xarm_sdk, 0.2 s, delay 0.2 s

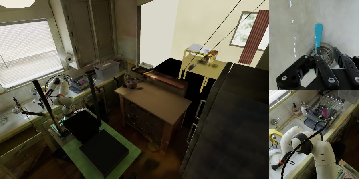R 575 169 86, 15 -7 -99, -99 7 -15, 30. Camera -1650 438 1621, 54 -62 -57, -75 -66 0
arm.set_servo_cartesian([574.5, 169.1, 85.6, -171.3, -3.2, -94.7])
arm.set_gripper_position(300)

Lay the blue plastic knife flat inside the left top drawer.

arm.set_servo_cartesian([601.7, 154.7, 13.3, -178.5, -2.0, -96.6])
arm.set_gripper_position(454)
